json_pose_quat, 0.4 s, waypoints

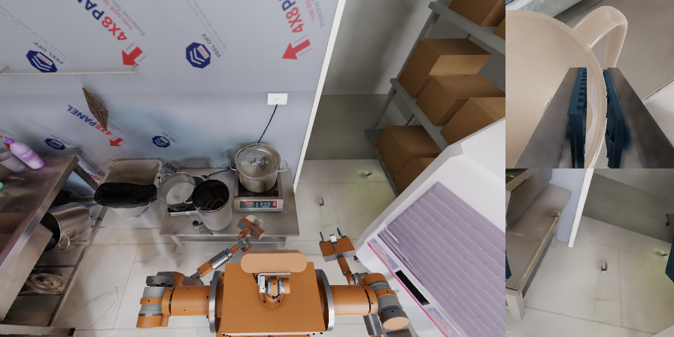R 380 -385 290, 92 1 -39, 13 -95 28, 88. L 507 29 122, 56 -31 -77, -55 -83 -7, 8. Camera -100 41 1488, 62 1 -78, 0 -100 -1
{"right": {"position": [0.380, -0.385, 0.290], "rotation": [0.081, 0.823, 0.130, 0.548], "gripper": 0.088}, "left": {"position": [0.507, 0.029, 0.122], "rotation": [0.066, 0.897, -0.285, 0.333], "gripper": 0.008}}

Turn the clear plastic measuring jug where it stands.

{"right": {"position": [0.380, -0.383, 0.288], "rotation": [0.081, 0.823, 0.131, 0.547]}, "left": {"position": [0.501, 0.031, 0.123], "rotation": [0.095, 0.868, -0.362, 0.327], "gripper": 0.000}}
